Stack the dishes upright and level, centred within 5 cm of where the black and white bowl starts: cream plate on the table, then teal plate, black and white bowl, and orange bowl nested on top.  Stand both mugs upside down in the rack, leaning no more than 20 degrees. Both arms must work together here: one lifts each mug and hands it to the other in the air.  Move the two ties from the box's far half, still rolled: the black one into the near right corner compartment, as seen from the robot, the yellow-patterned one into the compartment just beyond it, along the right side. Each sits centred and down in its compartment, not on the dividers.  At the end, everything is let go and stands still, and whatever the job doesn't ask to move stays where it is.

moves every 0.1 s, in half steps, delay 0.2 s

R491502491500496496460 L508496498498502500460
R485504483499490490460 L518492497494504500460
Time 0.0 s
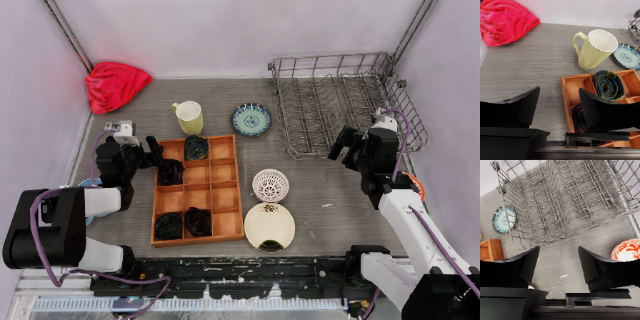C560 R575679360511556582595519475085 L423691376510532594599491493085

R470510464501482482460 L534480494490510503460
R457514449502474472475 L550464493488514505485
R450516435502468464480 L568442496486520505490
R452516431501468458490 L576438495480522507500
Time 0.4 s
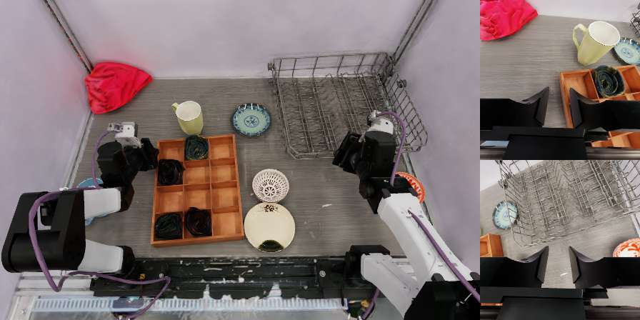C560 R572680357507555583597516481038 L425692374512537592599490491039

R458518431501468454500 L579448487475524510500
R462524430501470452500 L581462479469524510500
R466528430499472452500 L580474471465524512500
R470528430501474452500 L582478469465524512500
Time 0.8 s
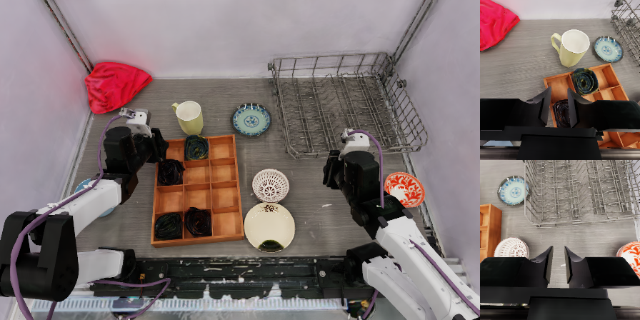C560 R560681347497552585600501503023 L437682374522543588597491480033

R472526430501476452500 L584480469467524512500
R476526431503478450500 L584486469467524512500
R478526433505480450500 L584498469467522512500
R480524437507482451500 L584504469467522512500
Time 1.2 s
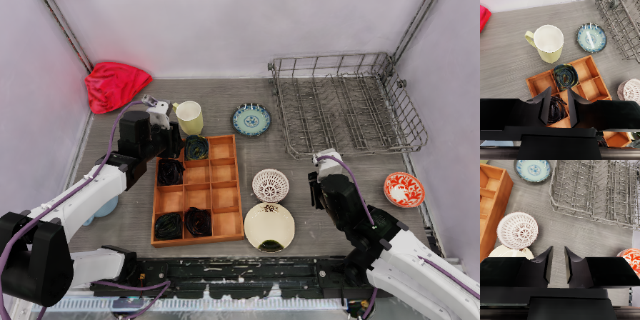C560 R549683336486552584595482526023 L451677371532555577594491468033

R480524439507484453500 L586502471467522510500
R480516441509484455500 L588500472468522508500
R475506445513484459500 L588498472468520508500
R465494448516482465500 L590498470468520506500
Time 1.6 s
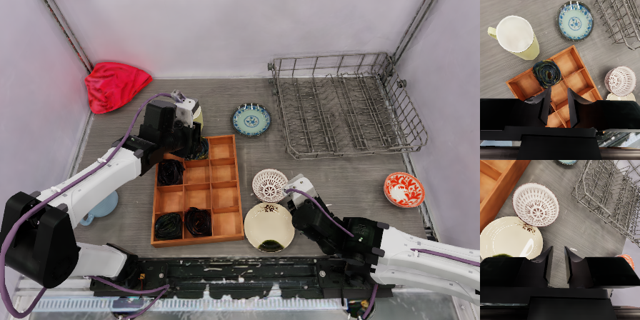C560 R541689324481557580580462546023 L465678367538568562589490456033

R459490450516482469500 L592496468468522506500
R457492451516480469500 L592496468468522506500
R455492449516476471500 L594496464466524504500
R453492449516474471500 L596498460466524504500
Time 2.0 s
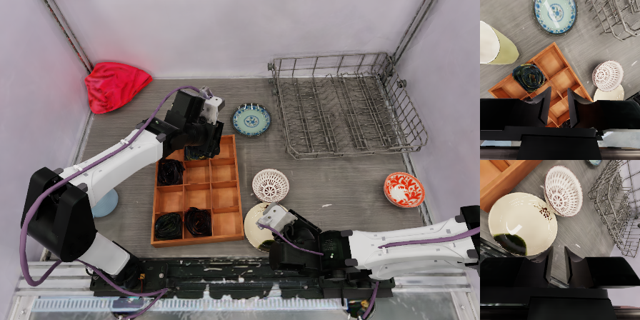C560 R533693313481560577560445558023 L479678365540578548585488448033

R449490447514472471500 L596504458464524504500
R447492447514470469500 L593508456464526504500
R447494449514470469500 L582520459466524504500
R453496453512470469500 L564526460468520504500
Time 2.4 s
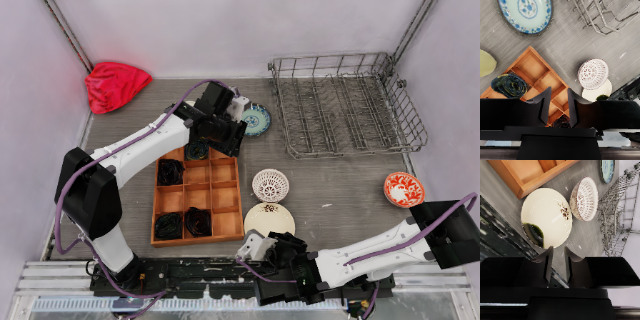C560 R524695303478562575539435565023 L493679363543584532578484440033

R466496464510474473500 L544524463474516504500
R474496474508478475500 L534522470478514501500
R481496481509482479500 L530518474482514499500
R483498483507484482500 L531516478486514499500
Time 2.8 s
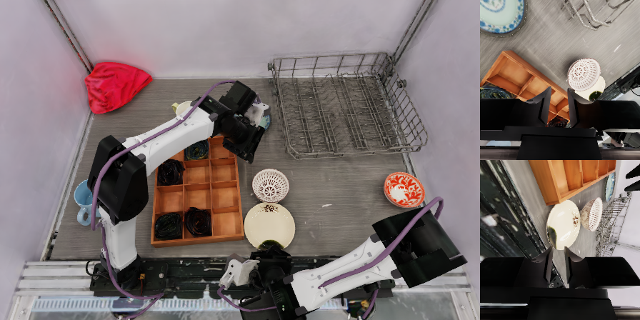C560 R516697295475563573522430568023 L502685360542589517574478436033

R485498485507486484500 L527514480488514499500
R489494489505490488500 L525508482492512499500
R490498495505492492500 L521504485494510496500
R492500501506494494500 L517502487496510496500
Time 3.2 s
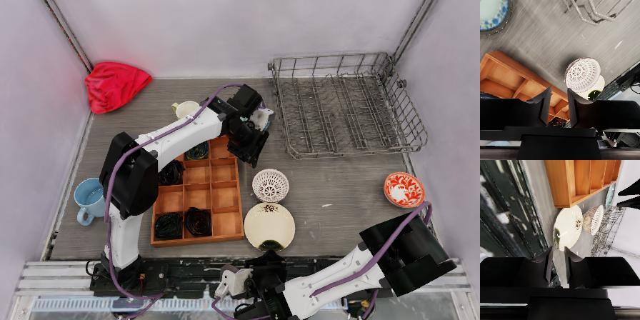C560 R514698292475564572512428568023 L505689358541591511572475436033

R494506504506496496500 L517504487498508496500
R494510506506496496500 L517510487498508496500
R496508506506498496500 L517510487498508496500
R501504508506498496500 L515510487496508496500
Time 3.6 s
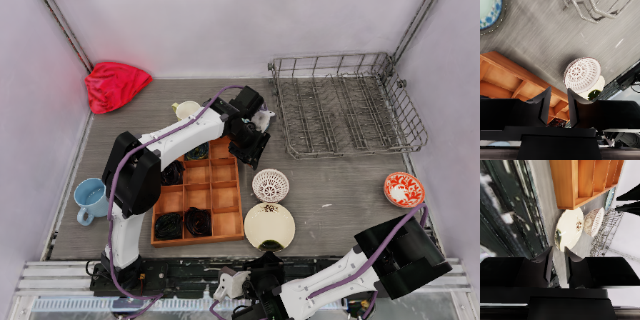C560 R513699292475565572509427568023 L506690358541591509572475435033

R504502508506498496500 L511510487496506496500
R506500508506498496500 L511510487496506498500
R508498507506498496500 L511508487496506498500
R508498507506500496500 L509508487496506498500
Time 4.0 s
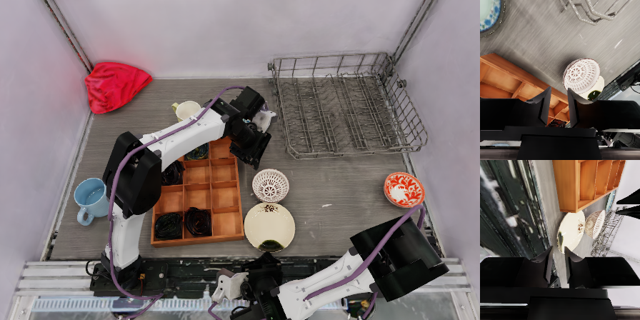C560 R511701291473565572508428569023 L506690358541591510571474435033

R508498507506500496500 L509506489496506498500
R506496508506500496500 L507502492498506498500
R504496506 L504500496
R504496506
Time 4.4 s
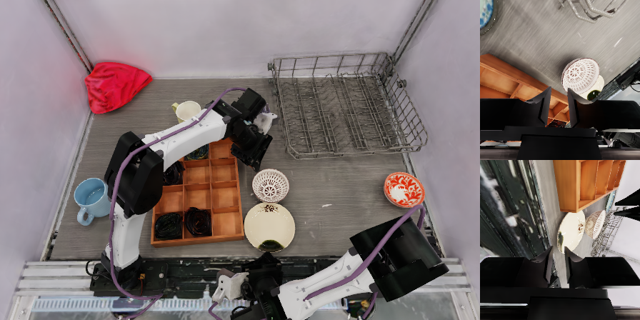C560 R512701291474565572508427568023 L507691357542590507570473434033

R502496506
R502496504
R500496504
R500496502
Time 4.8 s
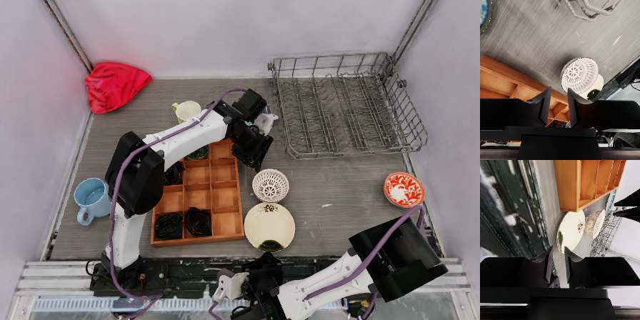C560 R512701292474564572507427568023 L508692356543590506569472433033

hold
hold
hold
hold
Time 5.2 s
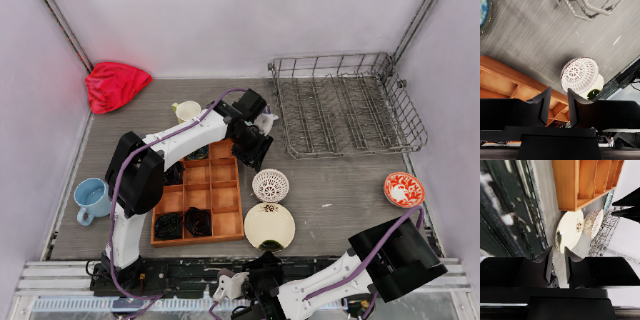C560 R512700292475563573506426567023 L508692356543590506569472433033

hold
R500514506 L506512498
R501526510502500502500 L510526495502498498500
R501526510 L510526495
R499528514 L510536493
R495524516 L512530497
R493522518 L512532499
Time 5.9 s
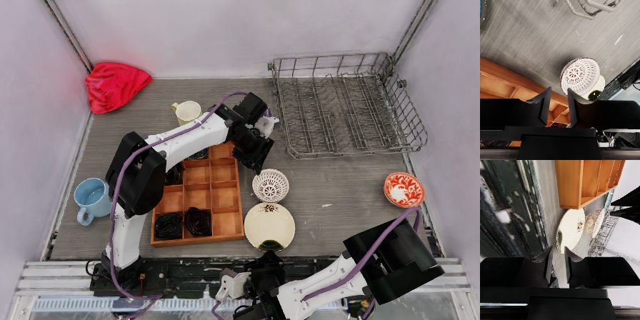C560 R514703293476563574504424565023 L508694355543590506568472432033

R493522516 L508534498
R491518513 L506534496
R491518513 L504530498498494500500
R493516514 L506530498498494500500
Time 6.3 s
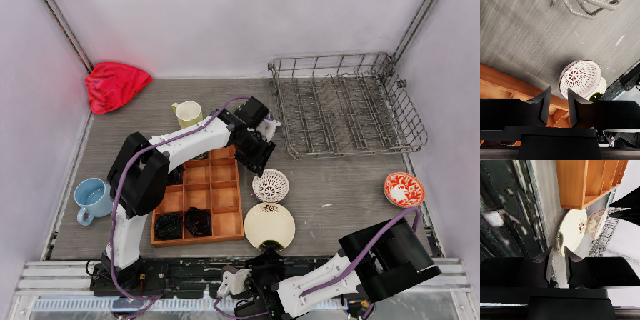C560 R514706296476562574505424565023 L510697355544590507567472431033

R495516514 L506530496498494500500
R493512510 L504526496498494502500
R492508506 L502520496498494502500
R492506502 L500514498498494502500
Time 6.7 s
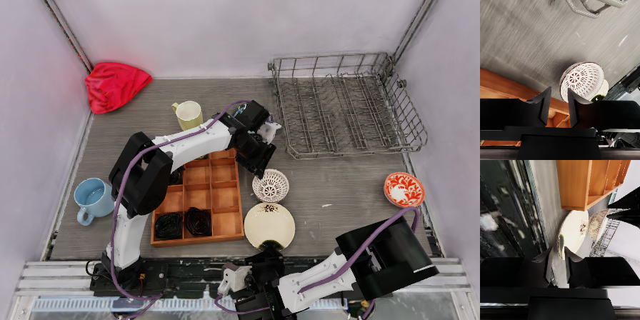C560 R515708297476562574505424565023 L511700354544589507567472431033

R494504502 L498512500498494502500
R496504502 L498512500498494502500
R496504504 L498512498498494502500
R496504502 L496512498498494502500
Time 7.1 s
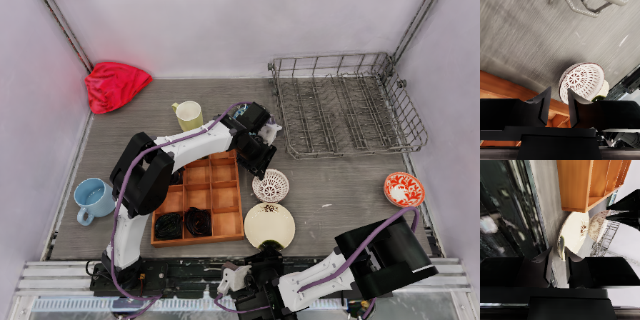C560 R514708298475562574505425565023 L511701354545589507566472431033

R498502502 L496510498
L498504502
hold
hold
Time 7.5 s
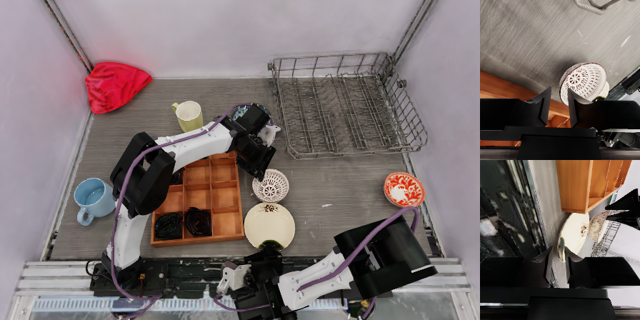C560 R514709298474562574506425566023 L511702354544590507568472433033

L500496502
L502496502
L502496502
L502496502
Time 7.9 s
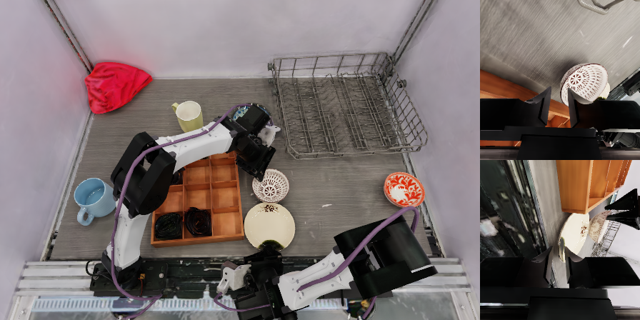C560 R514709298474562574506425566023 L510703354543590507569472433033

L502496502
L502496502
L502496502
R500500500500500500477 L502496502500500500468
R500500500500500500477 L502496502500500500468
R500500500500500500486 L502496502500500500479
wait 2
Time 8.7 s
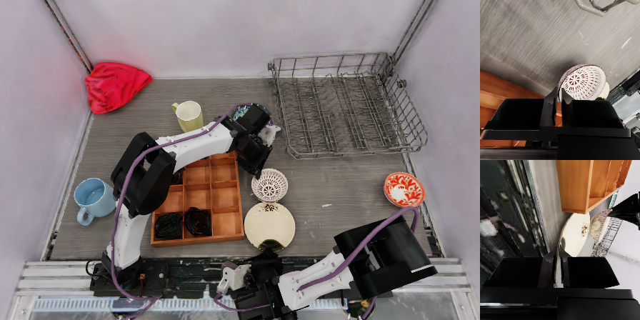C560 R514709298474562574506425566004 L511702354543590507569472433004

hold
hold
hold
hold
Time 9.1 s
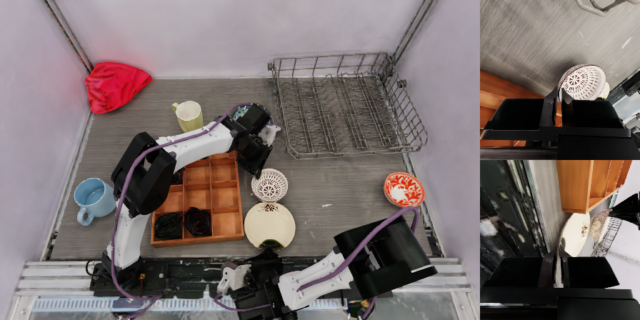C560 R514709298474562574506425566004 L511702354543590507569472433004

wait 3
L500480500
L500462500
L498436498
L496418498
R498488500 L472414494
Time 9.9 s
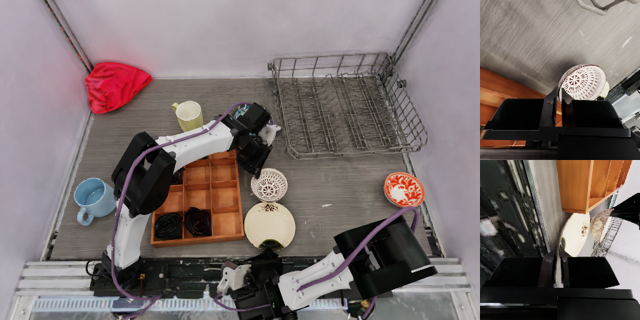C560 R514709298474562574506425566004 L510701354542591507570473434004

R498476500 L445410489
R498470500 L437414486504502494497
R496464504 L425412487503500492497
R495460508 L417420483504500494497
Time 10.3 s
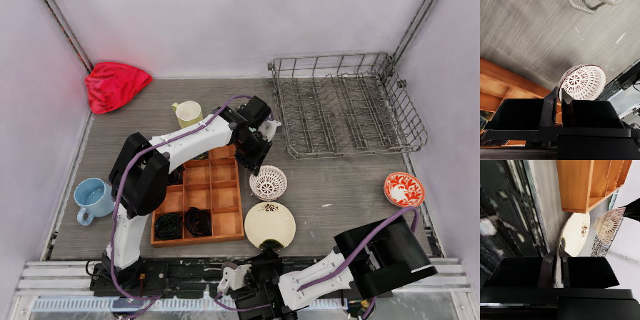C560 R514709298475562574506425566004 L508694353540591505569473433004

R495460514 L410432478
R495468512 L430448476498504494497
R498474528500494500497 L432448474498504494497
R501480542500490500497 L430448472496504492497
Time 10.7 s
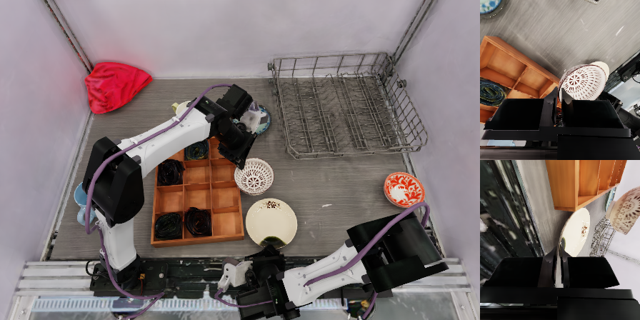C560 R514705300475562574508425566004 L497684353540591509570475433004

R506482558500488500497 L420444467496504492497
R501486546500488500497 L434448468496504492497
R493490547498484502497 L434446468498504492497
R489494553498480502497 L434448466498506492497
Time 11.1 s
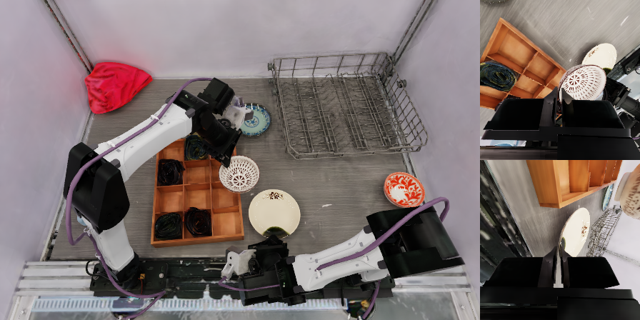C560 R517702307475563574506425566004 L486678352540591509571476434004

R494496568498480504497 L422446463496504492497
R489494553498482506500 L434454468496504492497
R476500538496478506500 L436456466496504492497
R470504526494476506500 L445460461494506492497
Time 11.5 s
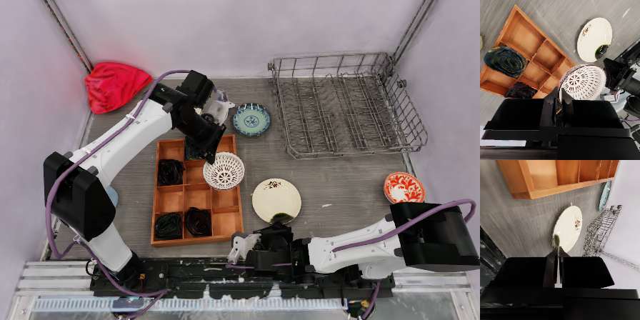C560 R521701317475562574503424565000 L476671351540591510571476433004

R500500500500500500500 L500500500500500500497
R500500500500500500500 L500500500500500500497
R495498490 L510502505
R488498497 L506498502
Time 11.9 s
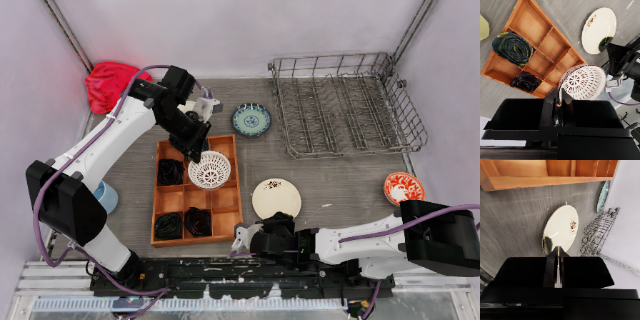C560 R522702322475562574499423564000 L469668350539592509571476433004

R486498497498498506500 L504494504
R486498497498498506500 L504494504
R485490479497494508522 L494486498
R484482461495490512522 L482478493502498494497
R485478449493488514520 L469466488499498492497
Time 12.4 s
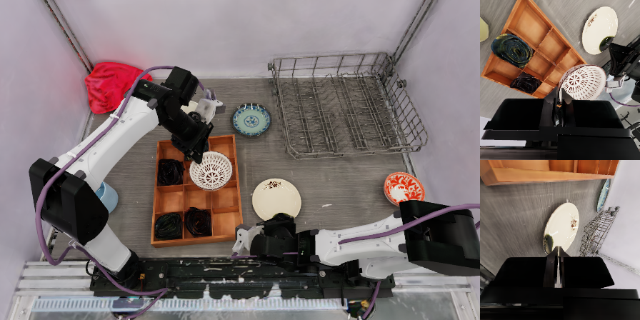C560 R523702322476562574498423564001 L470669350538592508570477433004

R485476447493488516500 L461458480499500490497
R491480454493492514500 L460452476501502488497
R496486462493494510500 L470448474501504486497
R496488470493496508500 L482454473501506486497
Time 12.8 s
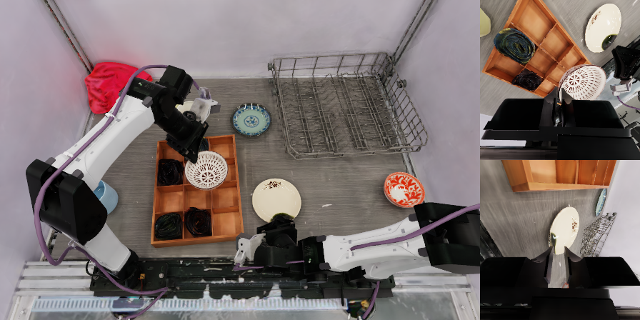C560 R521699315468562571497424565022 L465668350537592508572476434004

R495496480495500508500 L488460475499504486497
R491502489495500508500 L491466477499504488497
R488506493497500508500 L489466477499502488497
R488510495496500506500 L489464479501502488497
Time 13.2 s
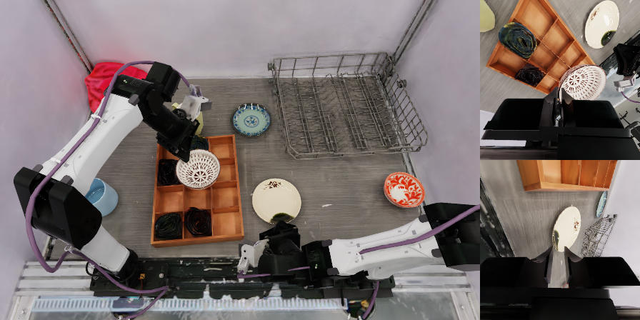C560 R522698312465563569497425566022 L461665349539592508571475434004

R488514495496500506500 L489464479501502488497
R490514497496500506500 L493466480501502488497
R490512497496500506500 L499470482501504488497
R492510497496500506500 L503474482501502488497
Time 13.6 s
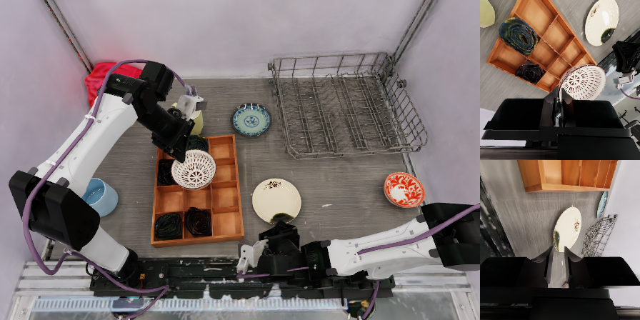C560 R522699312465563569497425567022 L459663348540592507571475434004

R494508494496498506500 L503476484501502488497
R494508494 L503476484501502488497
R496508494 L503476486501502490497
R494506494 L503480486501502490497
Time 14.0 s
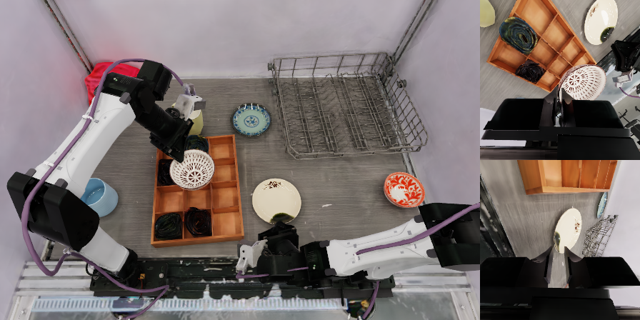C560 R521699312464563569498425567022 L459662347541591507570474433004

R494504494 L505488490500500494497
R494502496 L504496496
R498502496
R500504496 L500504502
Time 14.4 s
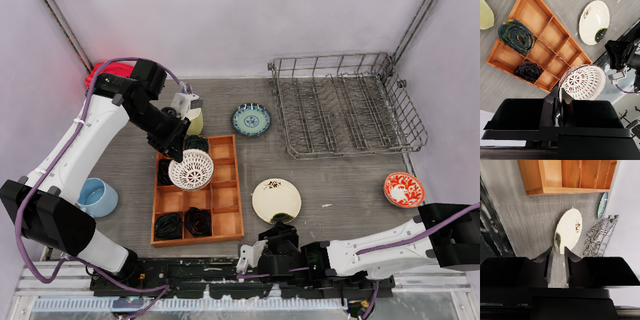C560 R521700312463562569499425567022 L459659345545589508568472432004

R500504496 L500504502
L500504502
L500506502
L500504502
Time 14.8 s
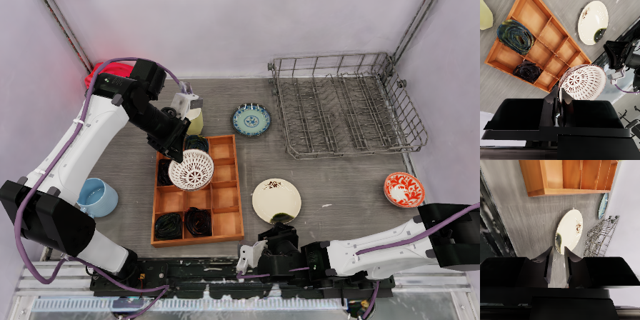C560 R521700312463563568499426567022 L459659345545589508568472432004

L500504502
L500504502
L500504502
L500504502
R502512508502502498500 L500504502
R505524514 L500504502
R505524512
R503524516504500496500
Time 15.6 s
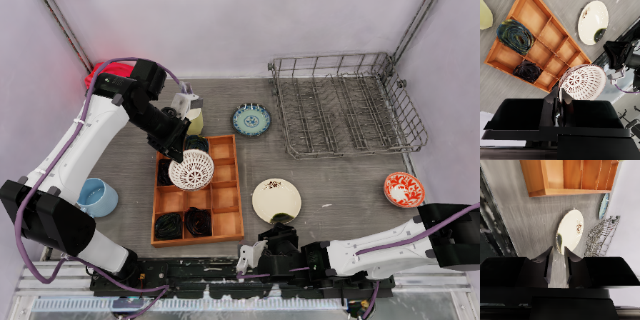C560 R521701311463563568500426568022 L459659345545589507568471433004

R495518518
R495518520
R497518518
R493512516
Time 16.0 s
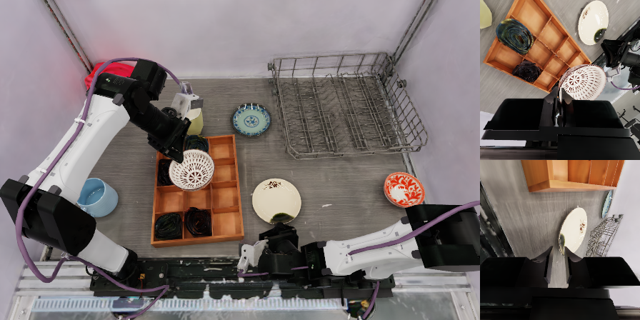C560 R522705313464563569499426567022 L459659345545589507568471433004

R491510517
R491510519
R493512518
R495508512
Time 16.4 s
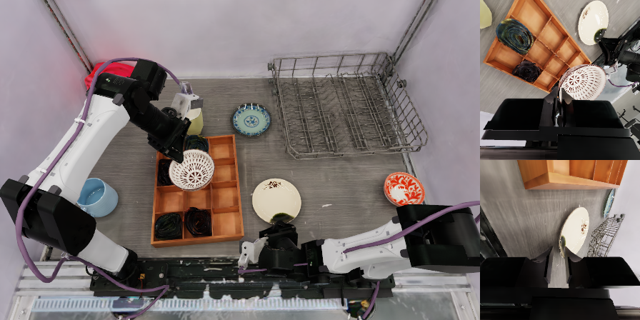C560 R522707315465563569500426567022 L459659345545589507569471433004

R494504506
R494500504
R494500504
R498500504
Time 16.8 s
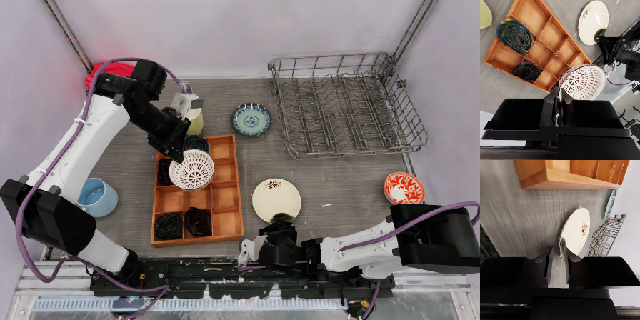C560 R522708317464563569500426567022 L459659345545589507569471433004

R500500504
hold
hold
hold
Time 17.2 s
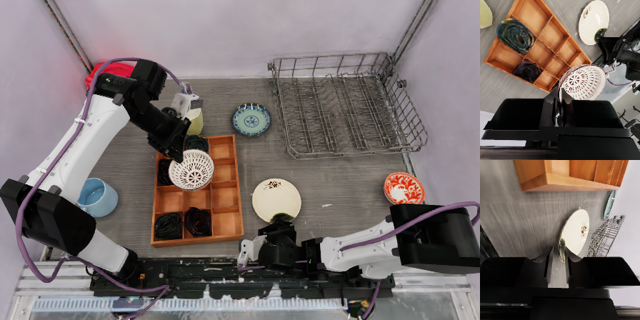C560 R521708317464563569499426567022 L459659345544589507569471433004

hold
hold
hold
R500500500500502500478
